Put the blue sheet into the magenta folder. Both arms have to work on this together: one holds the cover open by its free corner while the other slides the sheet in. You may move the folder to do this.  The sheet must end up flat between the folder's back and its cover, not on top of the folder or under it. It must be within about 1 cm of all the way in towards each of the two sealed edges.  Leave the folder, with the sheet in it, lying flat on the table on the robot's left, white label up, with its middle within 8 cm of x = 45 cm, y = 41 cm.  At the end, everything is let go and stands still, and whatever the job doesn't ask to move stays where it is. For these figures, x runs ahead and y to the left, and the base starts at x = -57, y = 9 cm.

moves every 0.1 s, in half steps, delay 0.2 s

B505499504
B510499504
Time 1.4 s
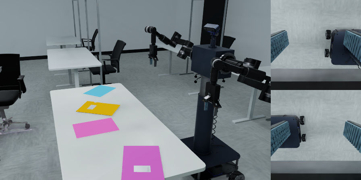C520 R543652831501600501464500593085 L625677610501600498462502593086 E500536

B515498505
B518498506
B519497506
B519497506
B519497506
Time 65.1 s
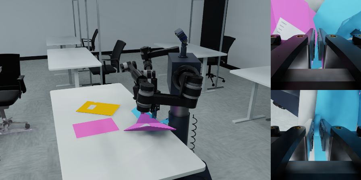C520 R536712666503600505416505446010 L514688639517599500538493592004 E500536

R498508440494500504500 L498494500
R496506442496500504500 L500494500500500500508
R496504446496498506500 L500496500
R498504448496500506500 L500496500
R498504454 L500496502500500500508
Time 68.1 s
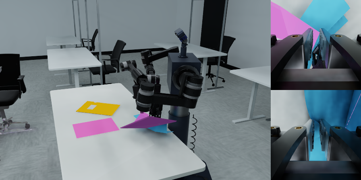C520 R535715638495600498417495445009 L513686638517599502537492592011 E500536

hold
hold
hold
hold
hold
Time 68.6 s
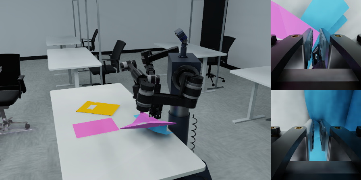C520 R535715638495600498417495445009 L513686639517599502537492592011 E500536

hold
hold
hold
hold
hold
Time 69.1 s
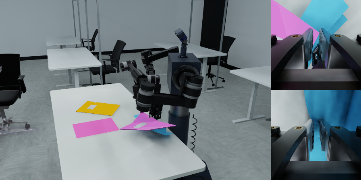C520 R535715638495600498417495445009 L513686639517599502537492592010 E500536

hold
hold
hold
hold
hold
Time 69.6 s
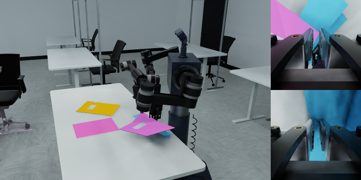C520 R535715638495600498417495445009 L513686639517599502537492592010 E500536

hold
hold
hold
hold
hold
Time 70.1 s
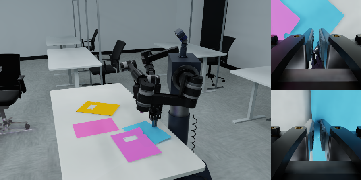C520 R535715638495600498417495445009 L513686639517599502537492592009 E500536

hold
R496500508
R493502518
R485502537 L500500500500500500514
R480502553
R476502559
